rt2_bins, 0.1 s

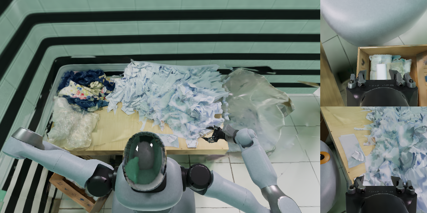R 329 -336 182, 43 51 -75, 86 -49 16, 69. L 151 412 -44, -6 -35 -93, -88 46 -12, 58. Camera -177 -46 1306, 54 0 -84, -2 -100 0

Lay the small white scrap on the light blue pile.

0 132 143 118 120 131 148 85 128 129 146 129 128 128 110
